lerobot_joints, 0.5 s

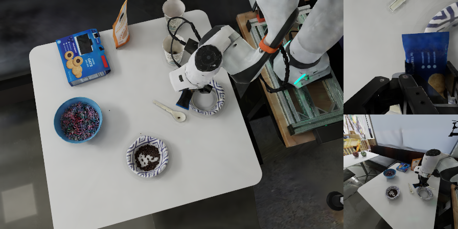R joints -55 4 56 -153 -34 153 -19, 416 -2 85, 4 -19 -98, -75 64 -15, 37. Camera 590 391 1126, -7 -28 -96, -97 26 0
{"j1.pos": -55.3, "j2.pos": 4.1, "j3.pos": 56.1, "j4.pos": -152.7, "j5.pos": -33.7, "j6.pos": 153.0, "j7.pos": -18.5, "grip.pos": 42}

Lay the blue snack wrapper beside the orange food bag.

{"j1.pos": -49.1, "j2.pos": 17.1, "j3.pos": 46.5, "j4.pos": -139.0, "j5.pos": -56.1, "j6.pos": 142.5, "j7.pos": -12.9, "grip.pos": 0}
